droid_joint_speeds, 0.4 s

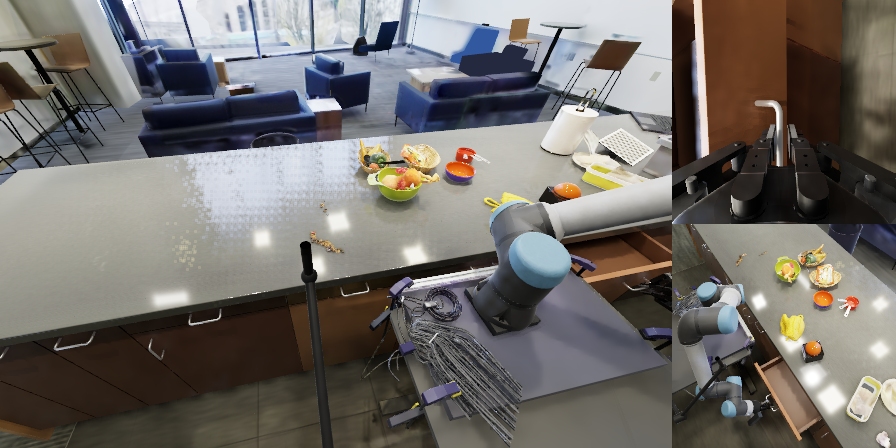R joints -298 -34 97 -143 -47 -26, -11 -669 -98, 66 -20 -73, -74 2 -67, 13. Camera -269 543 721, 71 -17 -68, -24 -97 0

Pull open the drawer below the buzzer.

[0.00, 0.00, -0.01, 0.01, -0.02, -0.01, 0.63]
